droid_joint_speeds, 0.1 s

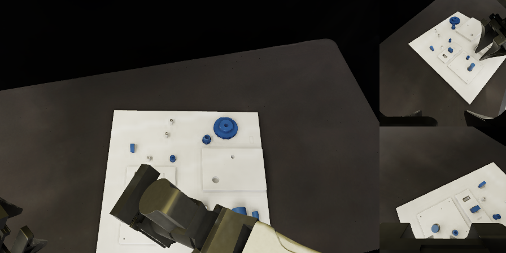R joints 46 91 59 -14 0 -1, 277 40 94, 48 50 -72, 73 -68 1, 29. L joints 18 85 73 -66 45 71, 298 252 170, 38 -62 -69, -86 -52 0, 74. Camera 141 20 744, 44 -14 -89, -25 -97 3

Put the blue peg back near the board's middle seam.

[0.02, 0.09, 0.04, 0.04, -0.02, 0.00, 0.62, 0.00, 0.00, 0.00, 0.00, 0.00, 0.00, 0.00]
